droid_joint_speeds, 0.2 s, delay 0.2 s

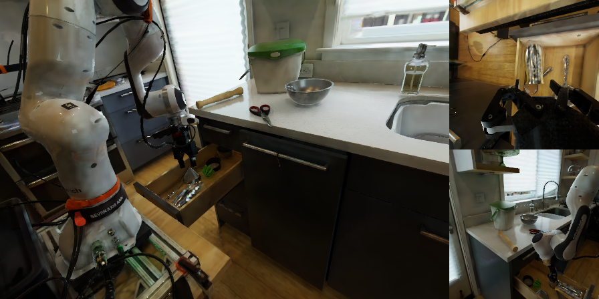R joints 7 26 16 -136 -30 132 47, 350 110 -151, -29 -40 -87, -7 92 -39, 82. Camera -81 -571 368, 60 62 -50, 66 -74 -13

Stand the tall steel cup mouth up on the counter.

[0.02, 0.08, -0.03, 0.04, -0.04, 0.02, 0.01, 0.08]
